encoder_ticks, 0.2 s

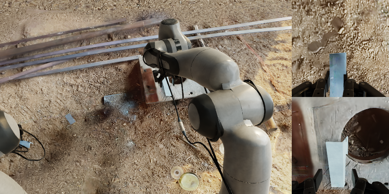R joints 4 40 8 -87 -5 114 7, 636 -159 106, -21 -3 -98, 10 -99 1, 60. L joints 18 21 14 -140 -16 160 -32, 399 553 23, 1 0 -100, 98 -22 1, 28. Camera -1 -16 1128, 49 -3 -87, -6 -100 0
2088,2504,2143,1053,1997,3350,2130,60,2249,2289,2208,457,1863,3866,1689,28

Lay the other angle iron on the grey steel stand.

2068,2445,2137,1009,2002,3340,2105,60,2204,2212,2229,427,1924,3823,1670,0
